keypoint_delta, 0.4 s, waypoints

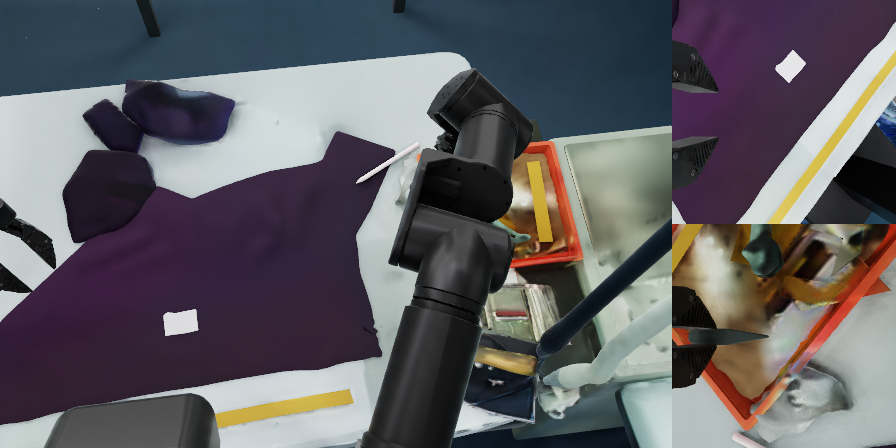R 249 1149 645, 24 94 25, -74 1 67, 15. L -460 1016 382, 29 93 -23, -62 0 -79, 43. Camera 1212, 0 91 42, 100 0 0

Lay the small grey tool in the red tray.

R501525502510500488490499511 L500500500497499497503499504
